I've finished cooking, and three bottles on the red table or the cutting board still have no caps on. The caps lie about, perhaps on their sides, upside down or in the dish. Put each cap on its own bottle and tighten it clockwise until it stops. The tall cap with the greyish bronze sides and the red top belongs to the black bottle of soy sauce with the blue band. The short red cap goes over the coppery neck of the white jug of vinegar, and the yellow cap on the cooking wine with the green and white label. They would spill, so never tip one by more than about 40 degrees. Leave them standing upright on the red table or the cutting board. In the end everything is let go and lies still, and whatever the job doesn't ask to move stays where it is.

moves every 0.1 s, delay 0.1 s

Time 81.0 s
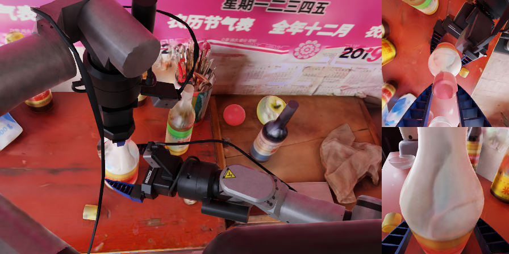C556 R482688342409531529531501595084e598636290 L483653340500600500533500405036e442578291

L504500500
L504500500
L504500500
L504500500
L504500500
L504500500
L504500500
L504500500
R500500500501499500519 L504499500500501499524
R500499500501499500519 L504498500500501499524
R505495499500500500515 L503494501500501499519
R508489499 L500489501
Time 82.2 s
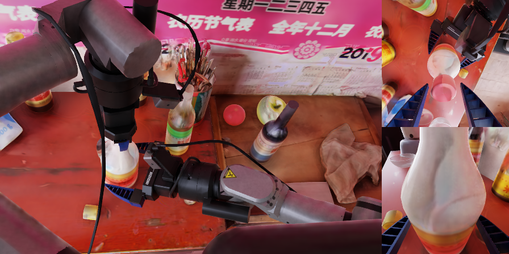C556 R482688341409531529531502595101e600636291 L484652340501600499532499405057e443578291

R510488498 L499485502
R509488497 L499484503
R510488497 L500484503
R510488497 L500485503
R509488497 L499485503
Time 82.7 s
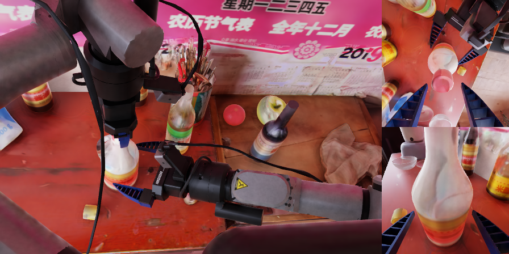C556 R488683340409531529531501595102e609630300 L484647340501600499531499405057e443575291

R509488497 L499485503
R505491498 L499489503e500490499
R500495500 L499494503e500492499
R498497501 L497498501
R498497502 L498499501
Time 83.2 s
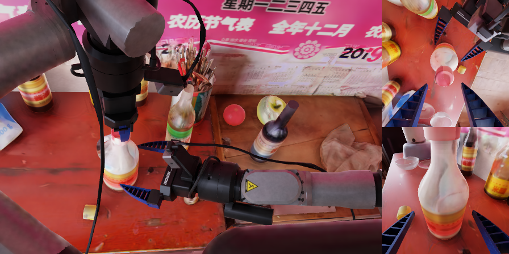C556 R491681339409531528530500595102e613625305 L484643340501600500531499405057e443573291

R498496502 L499498501
R498496501 L499498500
R498497501
R499498501
hold
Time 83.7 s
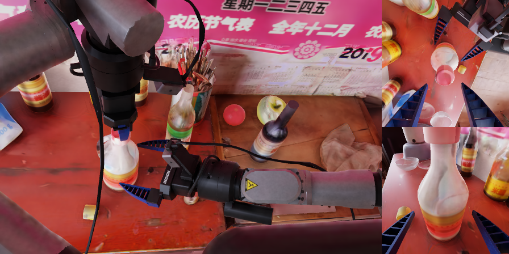C556 R491680339409531528530500595102e614626304 L484643340501600500532500405057e443572291

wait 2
R505500499501502501500e505502497
R518499498503507503500e517510485
R536500496506512503500e531518468
R552500497507517502500e540521456
R560499497506519500500e540517451
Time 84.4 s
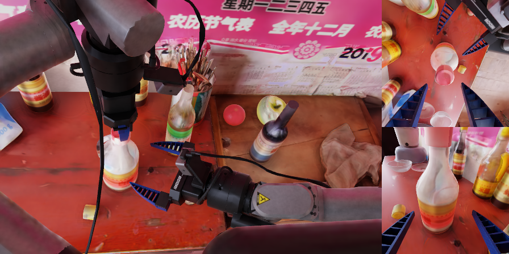C556 R503679339414524545544492589102e622630296 L484643340501600500532500405057e443572291

R556500497506517498500e534511455
R539500497503512498500e522505469
R518501498500505499500e510502486
R505500499
hold
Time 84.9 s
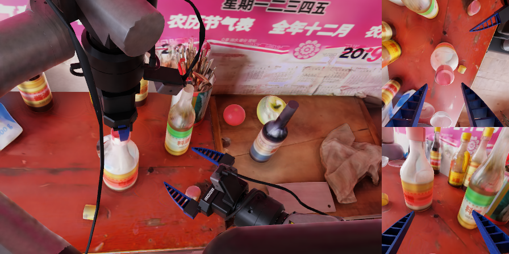C556 R519678339423522560558485580102e632635281 L484643340501600500532500405057e443572291

hold
hold
R504501520498509503500e489508492
R517506553492527509500e469520479
R525512557490531511500e463522475
R516510528494517506500e479511486
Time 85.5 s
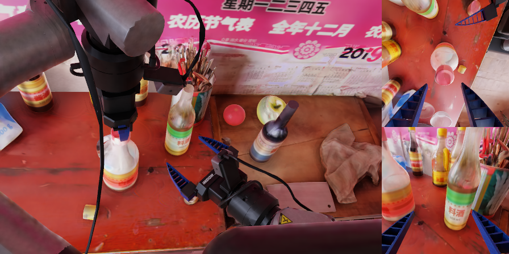C556 R524680355440522577579498562102e627638277 L484643340501600500532500405057e443572291

R505506506498505501500
hold
hold
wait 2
L492503498501501501500e496499495
L474508492504503504500e485495481
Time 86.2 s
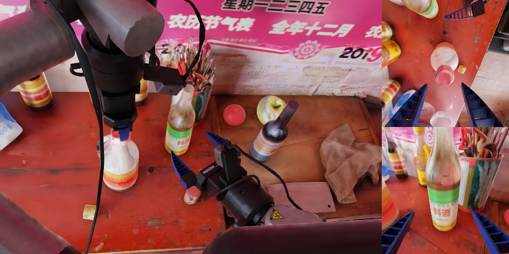C556 R525681357443522579581500558102e623641274 L483643340501600501531501405057e441571287

L453515481505505508500e476491465
L443518468504507510500e473487454
L446517460503508509500e476484449
L458514460502508507500e483484454
L475509471500505505500e491489470
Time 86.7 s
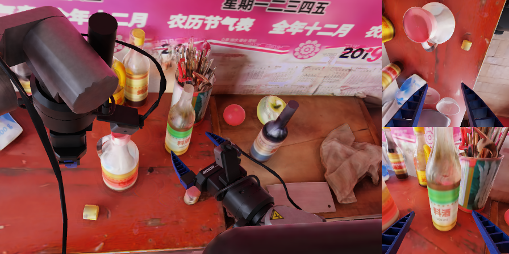C556 R525681356443522579581500558102e623641274 L460649325487599510517513402057e432566271

L490505486e497496489
L498502497
hold
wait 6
L501509501500501500500e500504502
L505532503501505499500e499515507
